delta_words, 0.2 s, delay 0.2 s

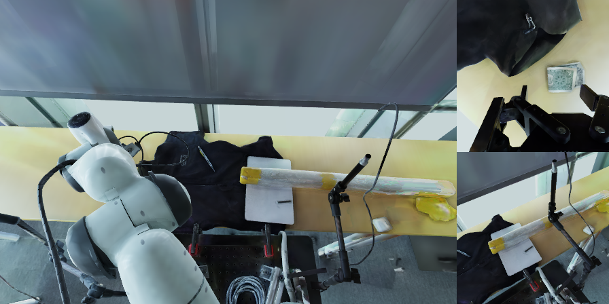R -442 929 451, 0 100 1, -57 1 -82, 84. Camera 1029, 0 87 50, 100 0 0

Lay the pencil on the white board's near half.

R right 74 up 17 away 5 tipnear 1 cw 4 open 1
